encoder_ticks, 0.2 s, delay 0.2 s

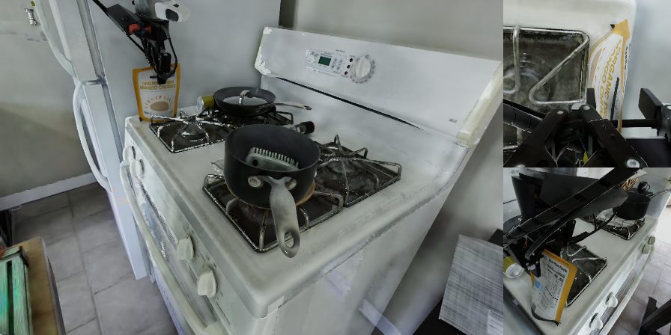R joints 14 17 26 -99 2 123 37, 512 439 149, 0 22 -98, 0 98 22, 45. Camera 227 -365 348, 54 65 -53, 79 -62 4
2210,2241,2347,923,2066,3444,2473,45

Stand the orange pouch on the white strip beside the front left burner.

2194,2207,2352,972,2082,3364,2460,84
